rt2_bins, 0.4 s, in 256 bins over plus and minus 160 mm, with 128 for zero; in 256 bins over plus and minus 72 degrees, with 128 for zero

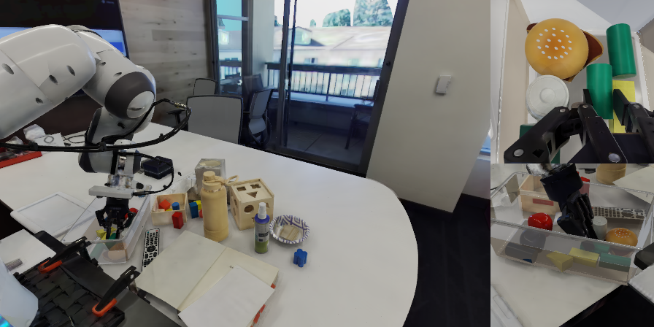R 354 220 33, -50 -17 -85, -52 84 14, 28. Camera -10 -539 653, 78 45 -44, 49 -87 -1

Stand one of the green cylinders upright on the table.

0 137 132 148 128 128 128 255
